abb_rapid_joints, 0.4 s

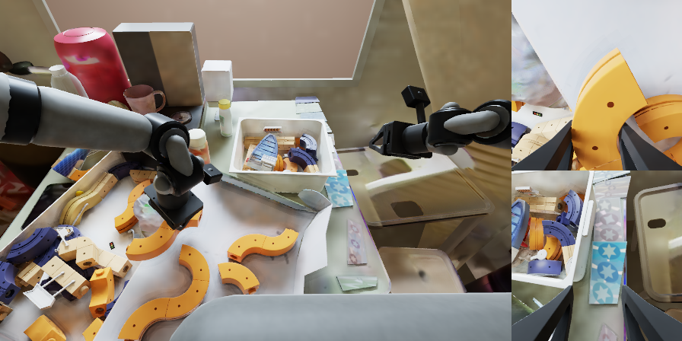R joints -87 60 -104 -96 115 5 6, 522 -241 224, 66 24 -71, 10 -97 -24, 41. L joints -84 50 -102 -104 91 55 19, 369 227 143, 6 17 -98, -67 -73 -17, 35. Torso joints 709. Base. Camera 63 62 608, 70 -1 -71, -1 -100 1
T_ROB_R: MoveAbsJ [-87.4,60.4,-104.1,-96.0,114.6,5.2,5.6], vmax, fine, tool0;
T_ROB_R: g_MoveTo 40.6;
T_ROB_L: MoveAbsJ [-83.9,49.8,-102.2,-104.3,91.1,55.2,18.7], vmax, fine, tool0;
T_ROB_L: g_MoveTo 35.2;
Set_torso [708.8];
Set_base [0.0,0.0,0.0];

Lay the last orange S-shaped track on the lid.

T_ROB_R: g_MoveTo 41.6;
T_ROB_L: MoveAbsJ [-91.9,34.9,-110.9,-99.6,98.3,50.2,18.7], vmax, fine, tool0;
T_ROB_L: g_MoveTo 31.3;
